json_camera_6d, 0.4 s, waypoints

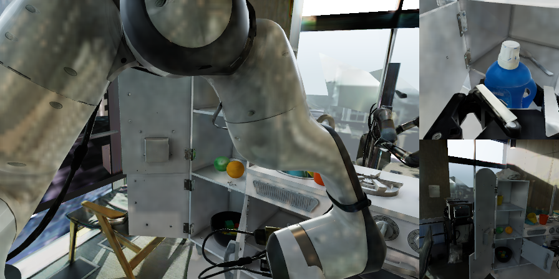R 194 309 661, 5 13 99, 99 9 -6, 69. Camera 712, 4 -97 -23
{"arm": {"position": [0.194, 0.309, 0.661], "rotation": [0.093, -0.988, 0.124, 0.994, 0.086, -0.064], "gripper": 0.069}}

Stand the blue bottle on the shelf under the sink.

{"arm": {"position": [0.210, 0.293, 0.738], "rotation": [0.096, -0.988, 0.123, 0.987, 0.079, -0.139], "gripper": 0.029}}
